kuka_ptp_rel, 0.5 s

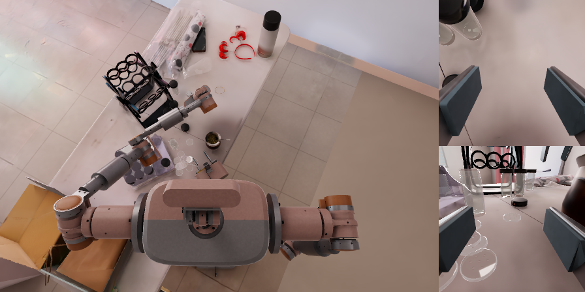R joints 89 -97 -127 -61 10 -24 -15, 352 73 56, 83 55 -5, 55 -83 0, 60. L joints -136 -107 150 -53 -8 91 -101, 622 108 130, 31 22 -92, 69 -72 7, 56. Camera -43 -42 1355, 33 1 -94, 1 -100 -1

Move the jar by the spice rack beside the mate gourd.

R: GRIP(59.6)
L: PTP_REL {A1 1.74, A2 2.43, A3 8.74, A4 10.08, A5 17.12, A6 -11.54, A7 -3.82}
L: GRIP(55.7)
